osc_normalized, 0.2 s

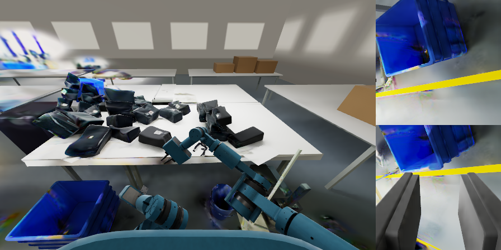R 533 138 171, 2 70 -72, -32 -67 -67, 19. L 318 243 166, 40 53 -75, -23 -73 -64, 68. Base. Camera 56 2 744, 83 0 -56, 0 -100 0

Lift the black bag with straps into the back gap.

[0.000, 0.000, 0.000, 0.000, 0.000, 0.000, 0.51, 0.000, 0.000, 0.000, 0.000, 0.000, 0.000, -0.89, 0.059, 0.015, -0.001]
